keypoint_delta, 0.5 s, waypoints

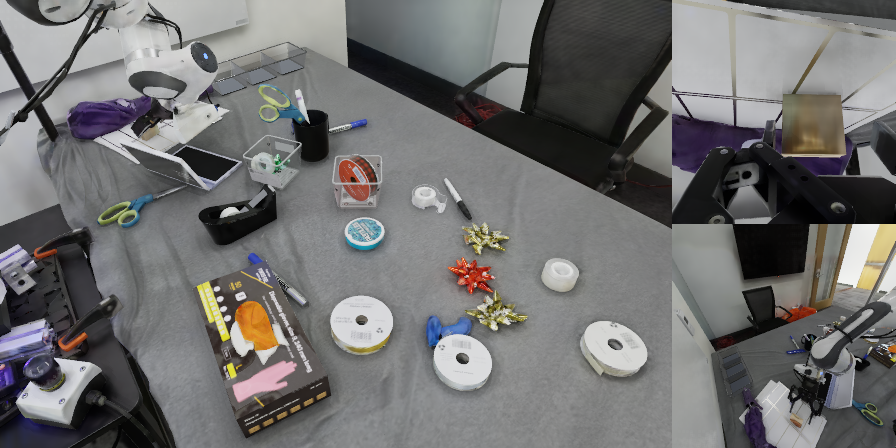R -533 573 1047, -68 64 34, -46 -1 -89, 78. Camera 615, -4 67 74, 100 6 0

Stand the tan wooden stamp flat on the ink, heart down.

R498508507506499509497500503
